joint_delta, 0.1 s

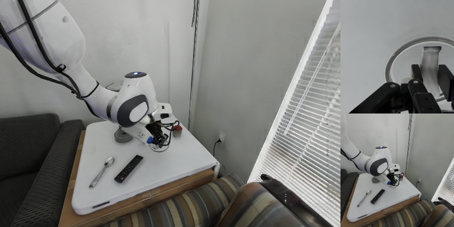R joints -7 49 2 -96 -6 162 6, 740 -59 86, 28 -4 -96, 11 99 -1, 25. Camera 338 -370 500, 76 48 -45, 55 -83 3

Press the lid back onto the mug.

R484452544478494491444475
